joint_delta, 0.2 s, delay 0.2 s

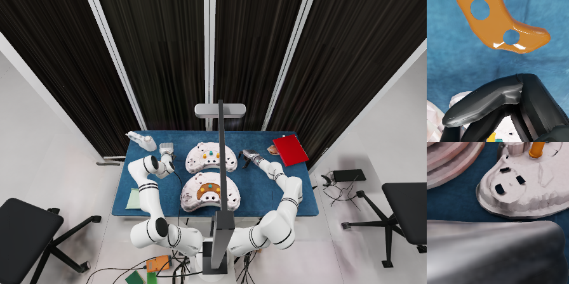R joints 48 -99 37 -38 16 -12 -90, 530 -180 18, -20 61 -77, 97 24 -7, 73, tips -19 82 132, -29 141 144, -35 81 101, -52 80 94, -58 82 63. L joints -78 -82 12 -71 -12 39 32, 542 263 69, 5 -30 -95, 99 16 0, 35, tips 9 91 125, 24 119 146, 29 81 93, 42 77 76, 60 72 74. Camera -174 23 1278, 56 -1 -83, 1 -100 2

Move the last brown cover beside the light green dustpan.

R500500500500500500500507t500501499i500500500l500500500 L535507535498550526508512t500499501i500502500m500500500
